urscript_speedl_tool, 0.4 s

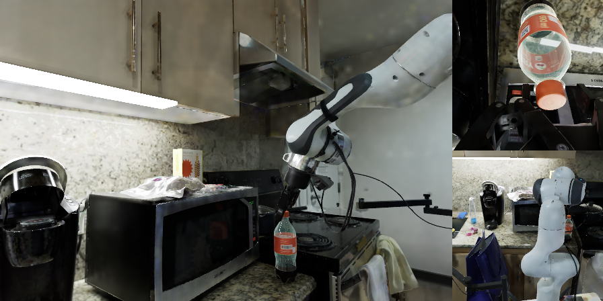R 179 171 837, -35 91 21, -50 0 -86, 55. Camera 375, 0 -6 100, 100 1 0

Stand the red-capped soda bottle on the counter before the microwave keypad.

speedl(in_tool([-0.001, 0.000, -0.002, 0.00, 0.00, 0.00]), a=5)
rq_move(96)
